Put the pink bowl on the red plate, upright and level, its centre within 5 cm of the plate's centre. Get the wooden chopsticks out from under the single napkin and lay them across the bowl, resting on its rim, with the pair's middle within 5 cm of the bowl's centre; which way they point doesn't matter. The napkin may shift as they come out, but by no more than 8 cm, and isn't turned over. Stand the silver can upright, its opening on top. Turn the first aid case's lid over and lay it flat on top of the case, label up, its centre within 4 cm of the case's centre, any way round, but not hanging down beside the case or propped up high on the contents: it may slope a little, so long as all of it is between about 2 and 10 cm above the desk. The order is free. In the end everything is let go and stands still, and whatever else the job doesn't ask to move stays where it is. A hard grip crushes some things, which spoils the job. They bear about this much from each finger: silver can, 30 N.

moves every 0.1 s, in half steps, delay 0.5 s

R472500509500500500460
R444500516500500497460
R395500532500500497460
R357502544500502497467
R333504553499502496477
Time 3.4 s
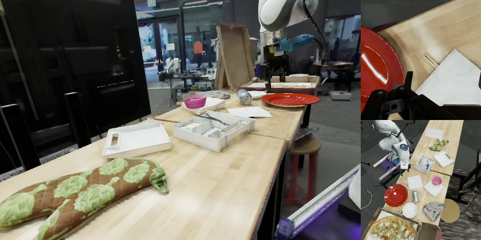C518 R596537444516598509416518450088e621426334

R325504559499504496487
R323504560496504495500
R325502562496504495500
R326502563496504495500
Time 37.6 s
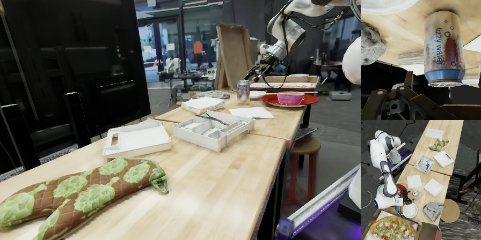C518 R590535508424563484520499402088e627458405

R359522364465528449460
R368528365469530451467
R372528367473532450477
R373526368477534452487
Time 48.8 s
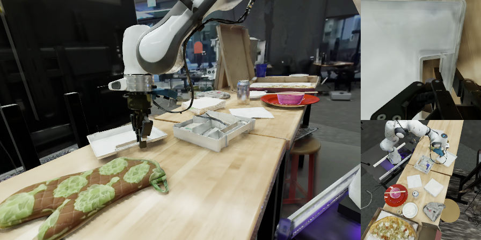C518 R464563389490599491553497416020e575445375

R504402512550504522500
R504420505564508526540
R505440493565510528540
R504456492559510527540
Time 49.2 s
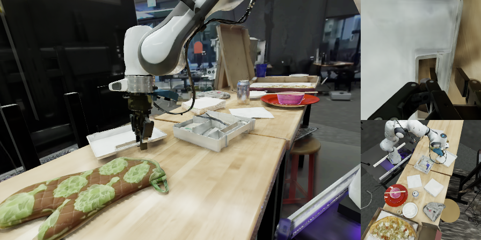C518 R464563387488599491555499416032e576444374

R502464499552510528540
R498468507551510529535
R492466509549510530525
R488464507550510532516
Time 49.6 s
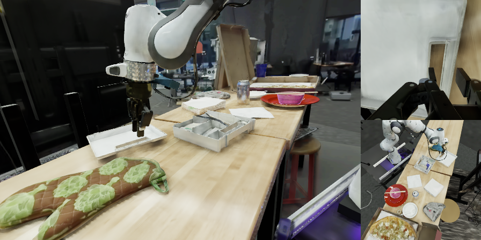C518 R462552389478597513554523419039e581438366

R485460507553512532507
R487460510548512528500
R486460511542512528500
R487464513529510520500
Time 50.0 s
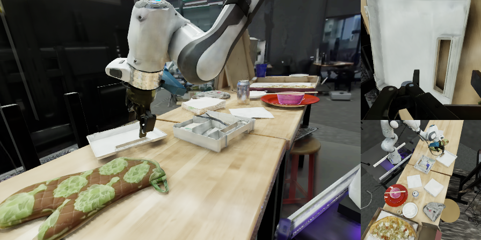C518 R462548388467585540549552430077e583434357

R490470516517508515500
R491474517510508510500
R492476519507508509500
R492476516506508508500
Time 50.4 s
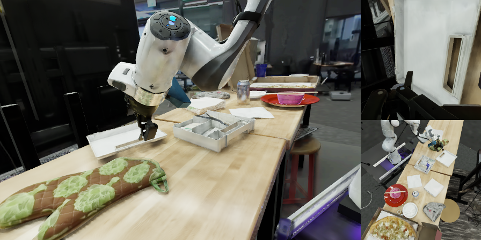C518 R461546387458568559540573444088e582433354

R491478515506506508500
R490480510505504506500
R491484505504502505500
R492492503
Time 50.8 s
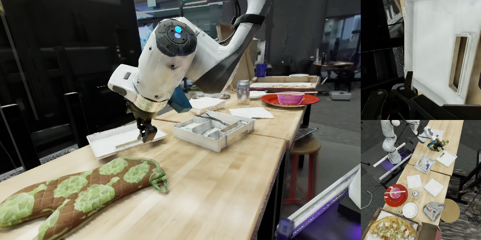C518 R461545387456562565536578449088e581433352

R494498502
hold
hold
R499504498
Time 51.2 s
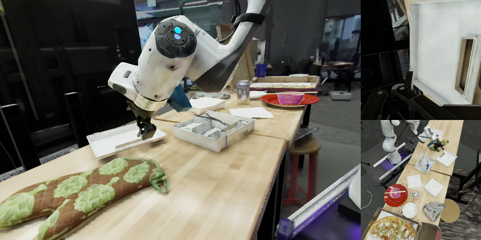C518 R461543389456560567533580451088e582433352

R499504498
R499504498
R499504498
R499504498
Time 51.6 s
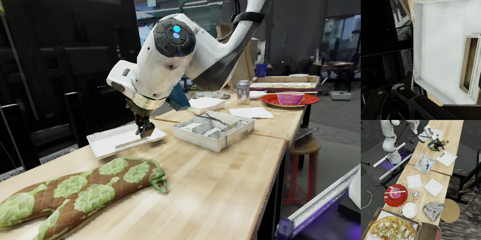C518 R460542389455558568532581451088e581433352

R499504498
R499504498
R487530503496502498500
R475556504493504495500
R468574508491504495500
R466582509491506495500
R473576511493506498500
R480566510
R481542515501502502500
R482522519
R480506523507502505500
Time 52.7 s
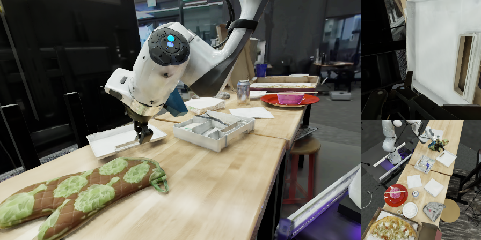C518 R458548389457561566533579449088e577436354

R480498526507502505500
R481500525507502505500
R481500525505502506500
R486500518504502505500
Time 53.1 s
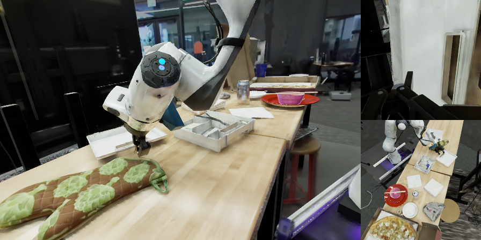C518 R456558390459563566534577447088e570441358

R491502512
R495502507501502502460
R497502505501502502460
R498502504501502502460
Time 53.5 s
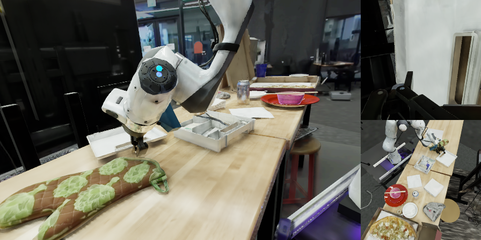C518 R453558394458561567533580449088e568442359

R498498504501502502460
R498496504501500502460
R498496501501500502460
R501496502500500500460
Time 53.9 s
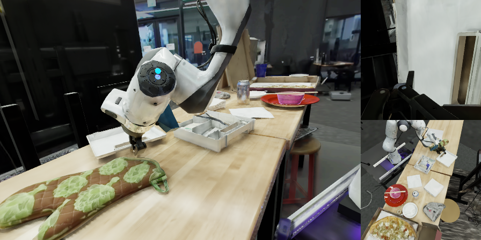C518 R452558395457560568532580450080e568443359

R500498500500500500465
R502498499500500500474
R502498499500500500483
R502470499501500502484
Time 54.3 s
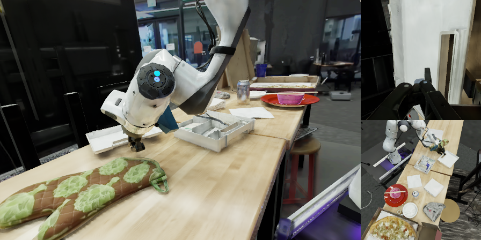C518 R452559396457559569531581450040e567444359

R502440499503500500484
R503410500513500507490
R506388498524500514490
R512384496535500518490
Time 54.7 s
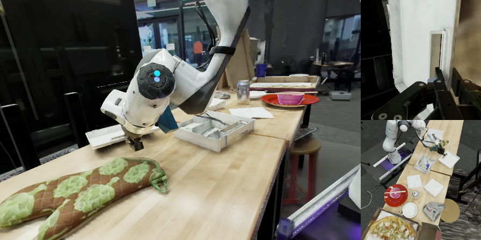C518 R452558396457559569531581450016e567443359

R518390491540500522486
R524412489537500521489
R525426490533500520490
R523450497521498511490
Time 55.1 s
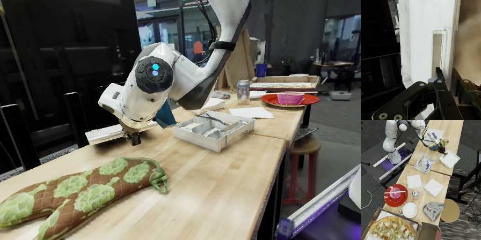C518 R450552397456555571528583453014e569442358

R522468498512498506490
R520482502
R520486502
R518490501
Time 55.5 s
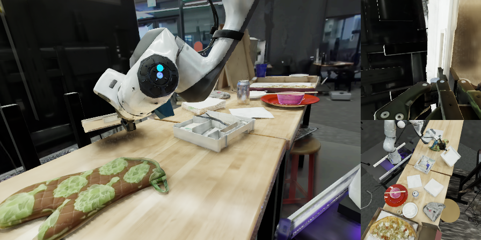C518 R449536396451535580518594469010e572438353

R518490501
R517490502
R513492500
R508496501
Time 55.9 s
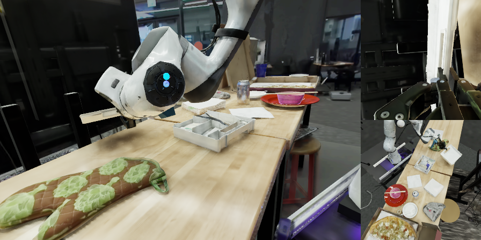C518 R449533396449529581514596475010e573438352

R504498502
hold
R497504502
R494504499
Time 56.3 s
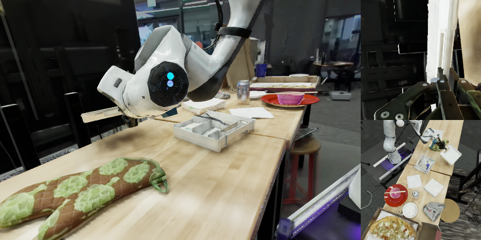C518 R451532396449528582515596477010e574437351

R494504499
R495504497
R495504497
R494504499
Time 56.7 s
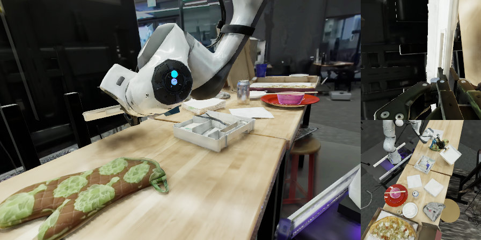C518 R452531396449527582515596477010e576436351

R494504499
R496504501
R496504501
R508484501509504485490
R521464501519508472490
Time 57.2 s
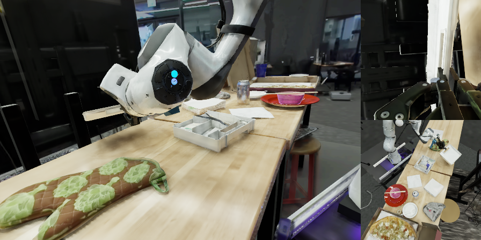C518 R452531396449527582514596477010e576436351

R541434503533516448490
R560410501544520433490
R572400497547524417490
R579400494545526408490
R583414493540528399490
R585426494535530393490
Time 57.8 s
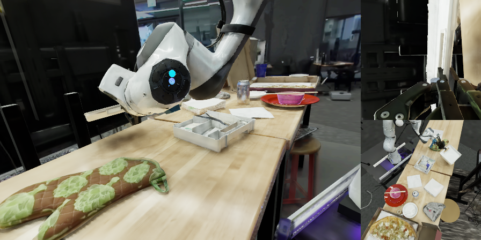C518 R453529397452527584521596482010e576436350

R586440496525532386490
R586452496515534384490
R583466496503534381490
R577480495493536381490
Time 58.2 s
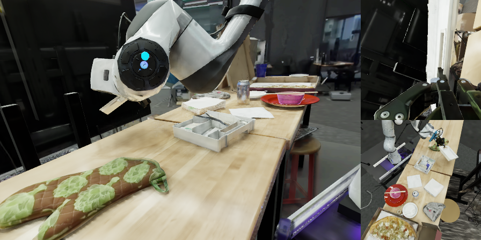C518 R462516398472520594556583499010e578434347

R576494493481536382490
R573506493474536383490
R574518490464536386490
R573526489455536388490
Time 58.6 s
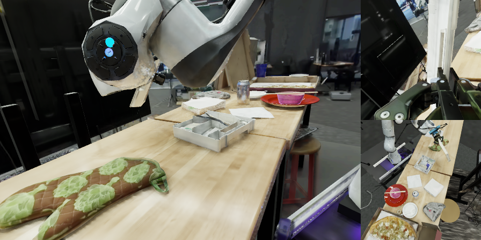C518 R475507398497514599591542497010e578434344

R573540489446534392490
R571550490440534395490
R573568493431532399490
R572580494424532404490
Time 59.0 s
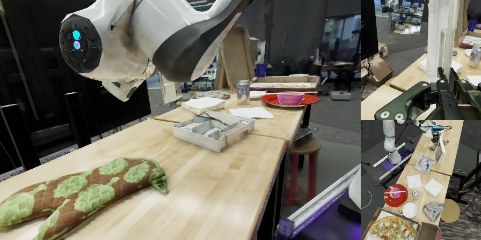C518 R488504399522514596597485480010e575436345

R565596495422526414490
R556606494422520421490
R541608491434514440490
R531604488447512452490
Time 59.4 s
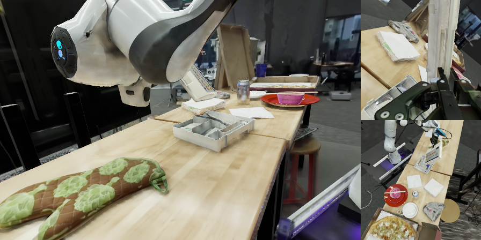C518 R499510398546518587571433477010e570439347

R516590485464508470490
R506580485476506483490
R499564486484504492490
R497554487488504494490
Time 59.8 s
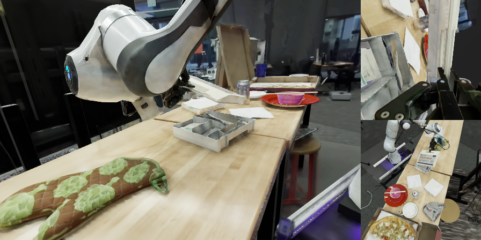C518 R509524399564523573535406500010e564445352

R499534488490504497490
R499522488492504499490
R500512490493504501517
R500508490493504501517
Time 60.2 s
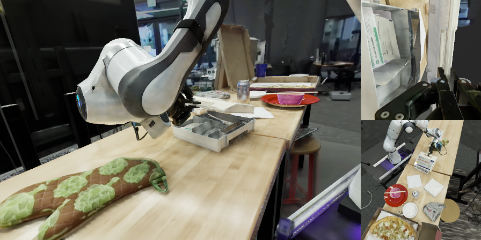C518 R513537399570524568520403513010e558450356

R499516488493504501517
R497524487493504501508
R494532487494502499500
R493536485
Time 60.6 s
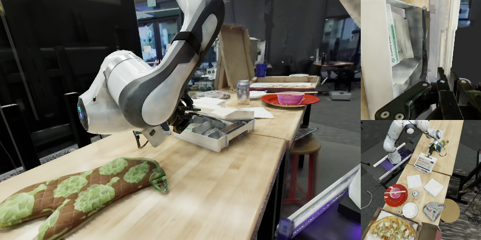C518 R512541399570524567519403515010e556453356

R493532485
R494524487
R496516488
R496510488
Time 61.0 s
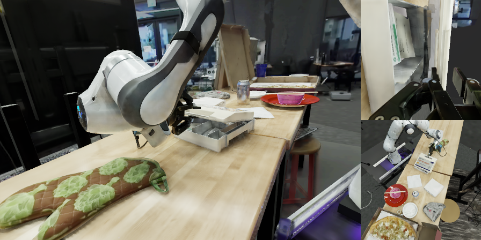C518 R512542398570525567519403516027e556453356

R497508490
R497506490
R499504493
R500504497
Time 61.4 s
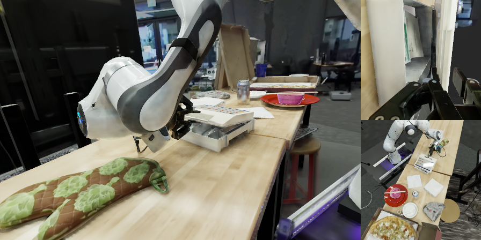C518 R512545398570525567519403517027e554455357

hold
hold
hold
hold
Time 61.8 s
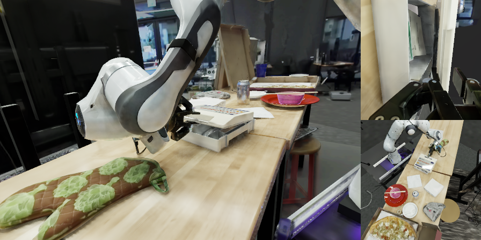C518 R511546396571526566519403517027e554455356

hold
hold
R487500487
R472500474
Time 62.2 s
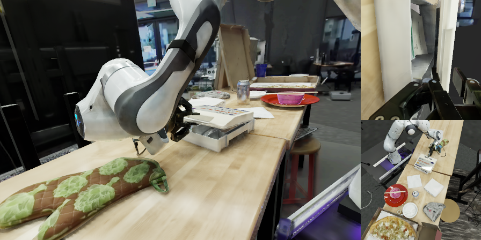C518 R511546396571526566519403517027e553456356

R458494459
R449490451500502500500
R448458447495502504500
R448432447491502507500
R454412452485502510500
R458402457483502511500
R471410467485500510500
R482424474487500506500
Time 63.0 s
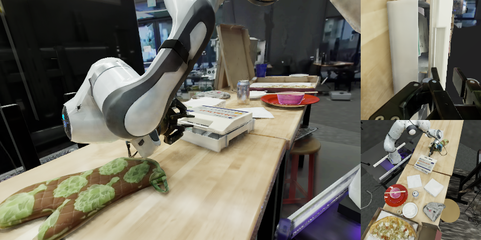C518 R505546391570528566521404518027e551457354

R495452484493500501500
R503472490495500497500
R508486494498500494500
R510490497498498494500
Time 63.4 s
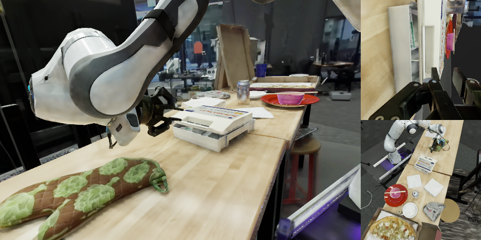C518 R497537384568537564529407523027e552456351

R510490497498498494500
R510490497498498494500
R509490498498498494500
R507492499
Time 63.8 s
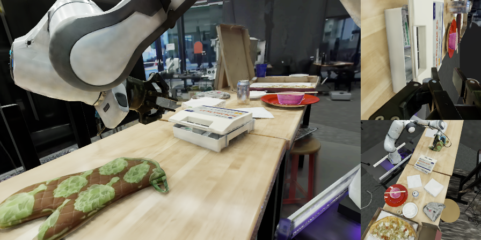C518 R494530382566542562533409526027e554454350

R504494502
R502496503
R501498504
R501498504
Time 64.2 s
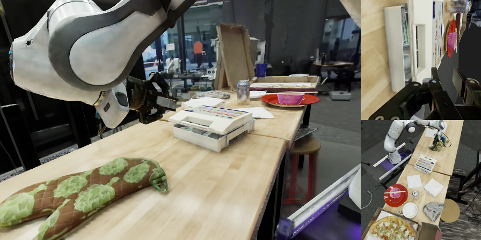C518 R495530382567541562531409527027e554454350

R501498504
hold
hold
hold
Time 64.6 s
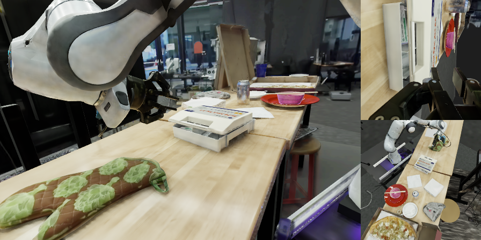C518 R495529381567541562530409528027e554454350

hold
hold
hold
hold
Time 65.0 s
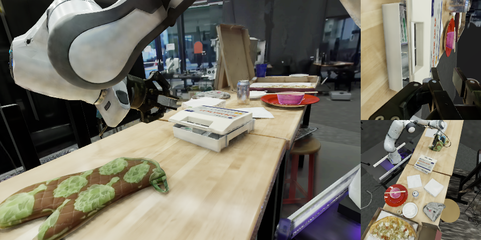C518 R496529382567541562530409528027e554454350

hold
hold
hold
hold
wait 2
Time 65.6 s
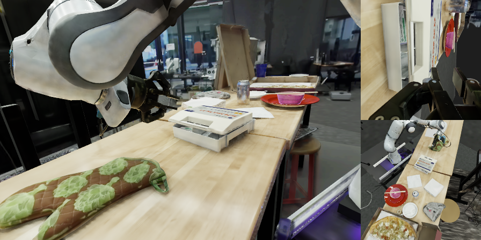C518 R496529382567541562530409528027e554453350

hold
hold
hold
hold
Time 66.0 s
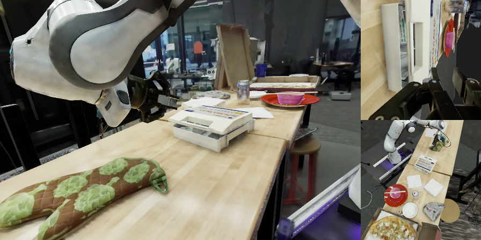C518 R496529382567540562530409527027e554453350

hold
hold
hold
hold
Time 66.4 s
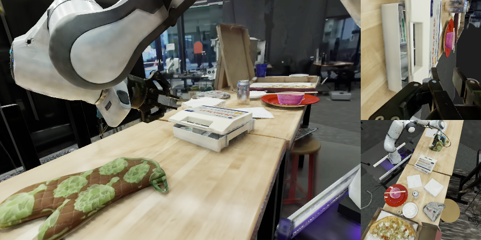C518 R496529382567540562530409527027e554453350

done
